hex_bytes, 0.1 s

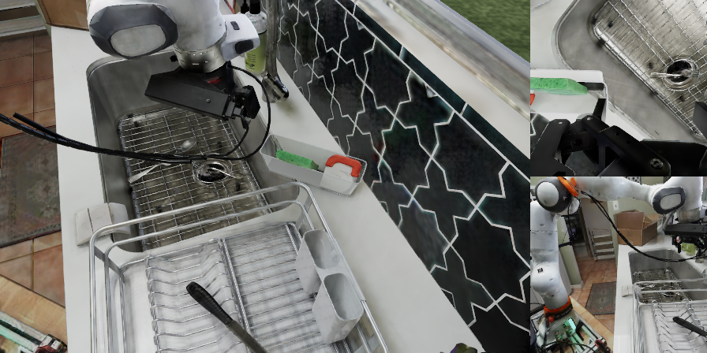R -74 513 585, 12 98 19, -91 3 42, 88. Camera 920, 0 76 65, 100 0 0

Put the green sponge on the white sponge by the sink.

7F778D8147FA7FB80700C
